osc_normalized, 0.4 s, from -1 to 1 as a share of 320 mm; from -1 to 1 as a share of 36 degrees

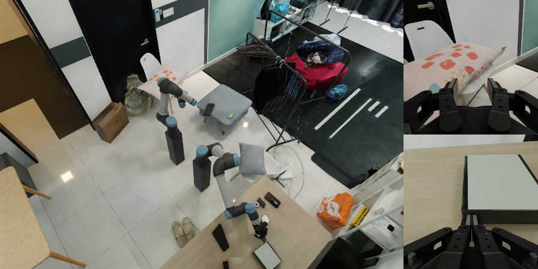R -173 -1178 791, -14 -77 -62, -98 17 0, 1. L 389 633 700, 46 85 -25, 85 -50 -17, 43. Camera -817 -1176 2728, 39 45 -80, 75 -66 0

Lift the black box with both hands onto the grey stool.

[0.005, -0.011, -0.001, -0.006, 0.001, -0.013, 0.99, 0.000, 0.000, 0.000, 0.000, 0.000, 0.000, -0.01]
